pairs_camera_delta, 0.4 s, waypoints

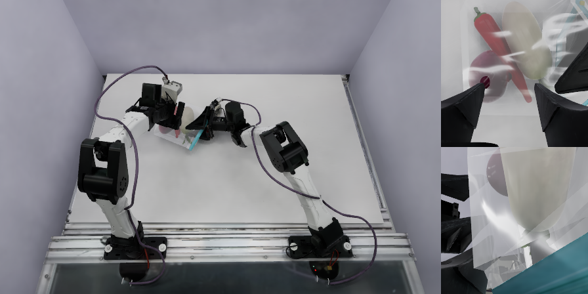R -118 -68 1083, -98 -7 21, 14 53 84, 46. L -187 -106 1059, 27 -18 94, 92 33 -20, 65. Camera 967, 0 -50 -86

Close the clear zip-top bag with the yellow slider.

R: position x=-4 y=+7 z=-6 rotation rx=+7.4 ry=+2.4 rz=+1.9 grip=-1 | L: position x=+6 y=+5 z=-1 rotation rx=-0.9 ry=+0.8 rz=+0.1 grip=+1
